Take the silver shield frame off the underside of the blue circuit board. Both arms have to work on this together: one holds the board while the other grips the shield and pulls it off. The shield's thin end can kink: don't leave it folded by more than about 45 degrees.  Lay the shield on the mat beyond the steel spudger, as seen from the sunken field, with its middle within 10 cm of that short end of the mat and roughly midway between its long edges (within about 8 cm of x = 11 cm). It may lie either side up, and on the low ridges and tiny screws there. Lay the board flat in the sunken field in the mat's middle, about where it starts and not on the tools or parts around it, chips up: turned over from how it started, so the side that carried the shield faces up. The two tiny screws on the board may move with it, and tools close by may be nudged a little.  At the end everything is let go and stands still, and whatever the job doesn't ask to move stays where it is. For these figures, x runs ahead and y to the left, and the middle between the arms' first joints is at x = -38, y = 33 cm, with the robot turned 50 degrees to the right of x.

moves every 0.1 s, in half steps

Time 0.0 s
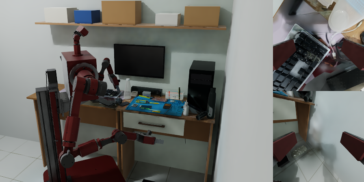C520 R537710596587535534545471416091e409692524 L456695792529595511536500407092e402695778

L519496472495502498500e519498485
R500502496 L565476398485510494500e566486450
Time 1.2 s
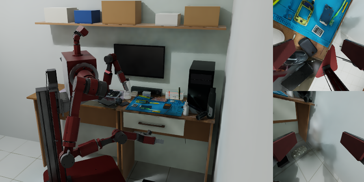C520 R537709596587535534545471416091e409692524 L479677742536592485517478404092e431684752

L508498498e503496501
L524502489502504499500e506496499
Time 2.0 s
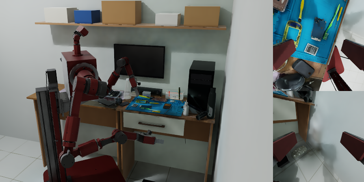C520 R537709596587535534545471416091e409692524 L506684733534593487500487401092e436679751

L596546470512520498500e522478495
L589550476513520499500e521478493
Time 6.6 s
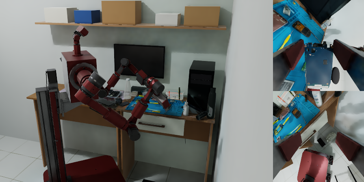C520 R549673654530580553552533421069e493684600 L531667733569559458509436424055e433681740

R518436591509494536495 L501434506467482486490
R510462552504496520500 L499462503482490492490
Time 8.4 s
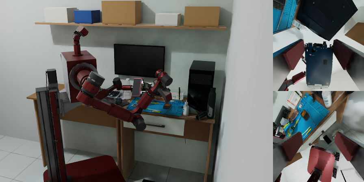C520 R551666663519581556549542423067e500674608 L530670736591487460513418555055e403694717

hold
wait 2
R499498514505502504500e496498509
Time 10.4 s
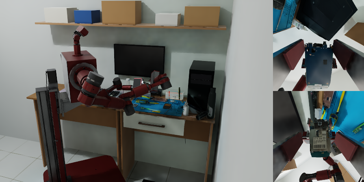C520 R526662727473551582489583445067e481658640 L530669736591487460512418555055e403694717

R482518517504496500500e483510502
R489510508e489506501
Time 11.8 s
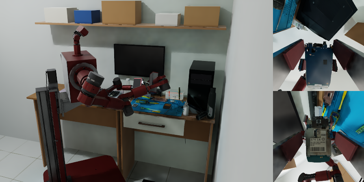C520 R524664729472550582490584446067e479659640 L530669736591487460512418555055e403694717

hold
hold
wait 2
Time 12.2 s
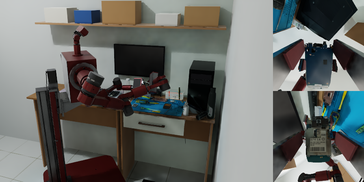C520 R524664729472550582490584446067e479659640 L530669736591487460512418555055e403694717

R500500500500500500480
R500500500500500500480
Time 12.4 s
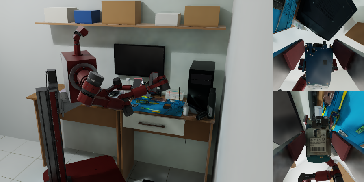C520 R524664729472550582490584446052e479659640 L530669736591487460512418555055e403694717

R498500501500500500493
R500500500500500500495
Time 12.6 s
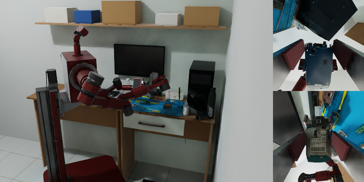C520 R524664729472550582490584446052e479659640 L530669736591487460512418555055e403694717

R500502500501500502495
R500500500500500500495
R498500501500500500505
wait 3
R504500498
R504498495
R504498495
R505498497
R504498495
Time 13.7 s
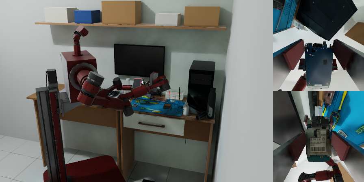C520 R524663729471549582490584446052e479659640 L530669736591487460512418555055e403694717

R504498495
R505498497
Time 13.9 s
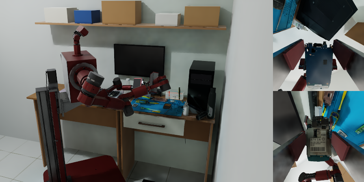C520 R525663728471549582490584446052e480659640 L530669736591487460512418555055e403694717

R505498497
R506498494
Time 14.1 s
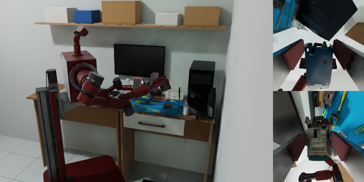C520 R525663728472549582490584446051e480659639 L530669736591487460512418555055e403694717

R506498494
R504498495
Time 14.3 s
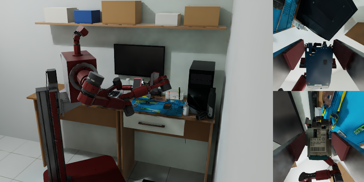C520 R526663727472549582489584446051e481659639 L530669736591487460512418555055e403694717

R504498495
R504498498
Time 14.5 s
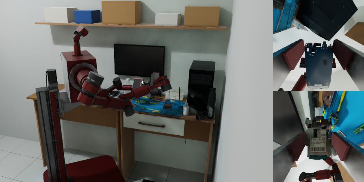C520 R526663727472549582489584446051e481659639 L530669736591487460512418555055e403694717

hold
hold
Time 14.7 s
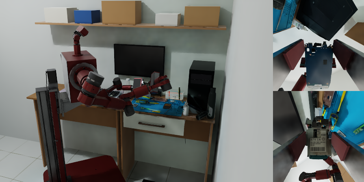C520 R526663727472549582489584446051e481658639 L530669736591487460512418555055e403694717

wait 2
R511514503495502491500e504500498
R538552511483502468500e512500493
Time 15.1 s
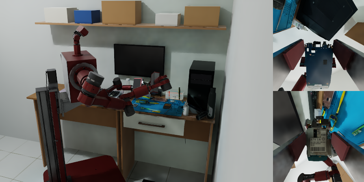C520 R528665728475553581494582444051e482659639 L530669736591487460512418555055e403694717

R578598514468500442500e527498487
R621628500454496420500e538496482
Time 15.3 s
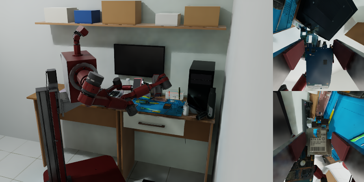C520 R535673729485564575508577437051e484659638 L530669736591487460512418555055e403694717

R654636473444490405500e545496478
R673620446440484403500e546496475
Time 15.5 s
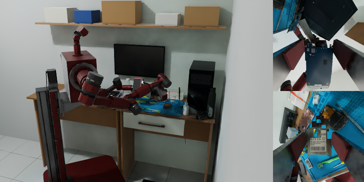C520 R555691726514582556540547421051e489658635 L530669736591487460512418555055e403694717

R672590431442480411500e541496475
R643554433450482429500e534496479
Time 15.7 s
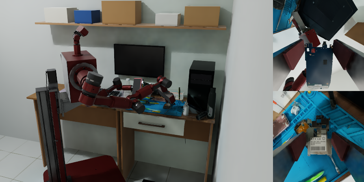C520 R569698720533584544554522419051e493658633 L530669736591487460512418555055e403694717

R589526454467488457500e522496486
R535508481487494484500e509498495
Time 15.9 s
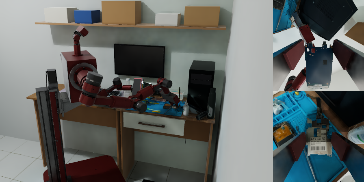C520 R580702714546582534560500420051e495658631 L530669736591487460512418555055e403694717

R507502496
hold
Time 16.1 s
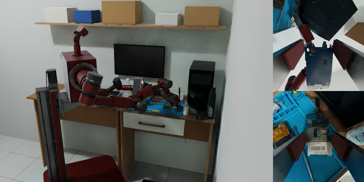C520 R580702714546582534560499420051e496658631 L530669736591487460512418555055e403694717

hold
hold
R500510500
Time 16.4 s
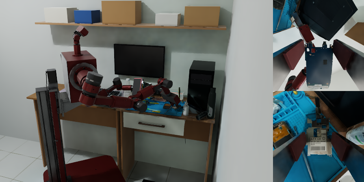C520 R580702714546582534560499420051e496657631 L530669736591487460512418555055e403694717

R500520500
R500522500
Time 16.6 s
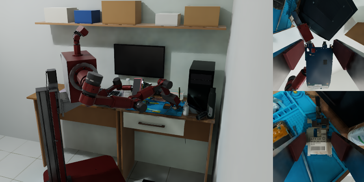C520 R580703715546582534560499420051e495658631 L530669736591487460512418555055e403694717

R500522500
R500520500
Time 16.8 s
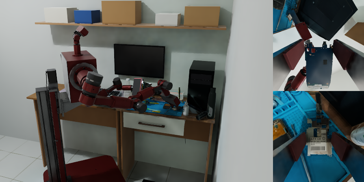C520 R580706715546582534561499420051e495658631 L530669736591487460512418555055e403694717

R500518500
R500512500
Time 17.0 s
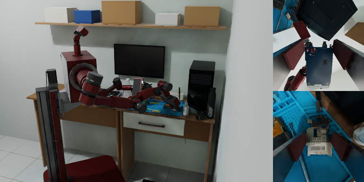C520 R580707715546582534561499420051e495659631 L530669736591487460512418555055e403694717

R500508500
R500504500500500500514e489502506
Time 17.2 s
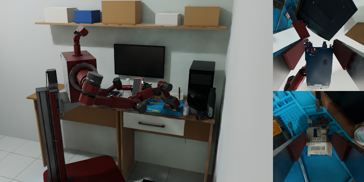C520 R581708714546582534560499420056e495659631 L530669736591487460512418555055e403694717

R500502500500500500512e489502506
hold
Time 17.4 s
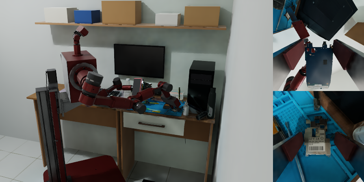C520 R581708714546582534560499420064e494659631 L530669736591487460512418555055e403694717

hold
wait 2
R500476500
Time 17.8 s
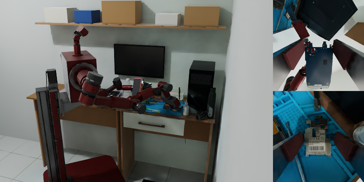C520 R581708714546582534560499420064e494658631 L530669736591487460512418555055e403694717

R500450500
R476448506509504513500
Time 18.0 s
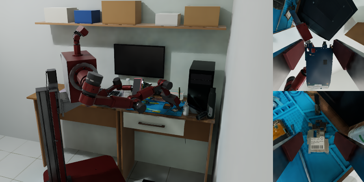C520 R580703714545583534560501420064e494658632 L530669736591487460512418555055e403694717

R449456512517506527500
R442458516520506532500
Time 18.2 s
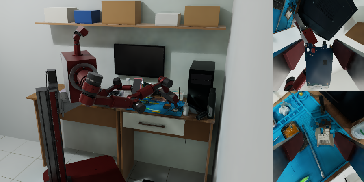C520 R576699715539584538558509419064e494657633 L530669736591487460512418555055e403694717

R442460516518506533500
R442458516518506533500
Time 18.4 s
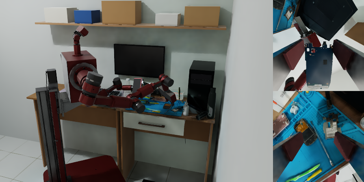C520 R568694717526586544553525419063e493656634 L530669736591487460512418555055e403694717

R442456516520506532500
R441458514520508532500
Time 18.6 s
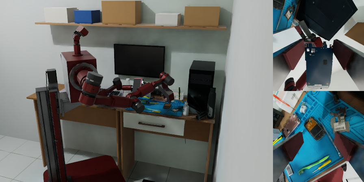C520 R563690718520585549549535420063e493655634 L530669736591487460512418555055e403694717

R441460514520508532500
R441460517518506533500
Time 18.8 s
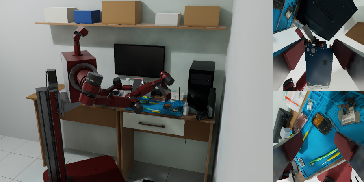C520 R556685720509583556539549422063e491655635 L530669736591487460512418555055e403694717

R441460517518506533500
R441458514520506532500
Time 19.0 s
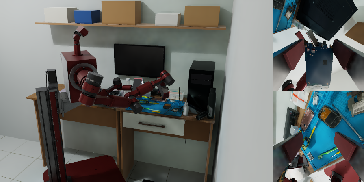C520 R549681722500579561531558425063e490655636 L530669736591487460512418555055e403694717

R441458514520506532500
R441458517520506532500
